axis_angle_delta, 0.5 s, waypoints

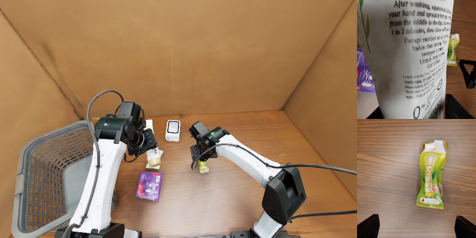R 336 -60 162, 27 5 -96, 11 -99 -2, 69. L 300 163 322, 33 -27 -90, 18 -92 34, 42. Camera -40 59 851, 67 -2 -74, -5 -100 -2

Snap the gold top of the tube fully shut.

right position: 4.6 -1.6 -3.5; rotation: -0.09 0.98 -0.18 23.0; gripper: 7.0
left position: -3.3 14.5 6.0; rotation: 0.60 -0.47 0.65 29.8; gripper: 3.8
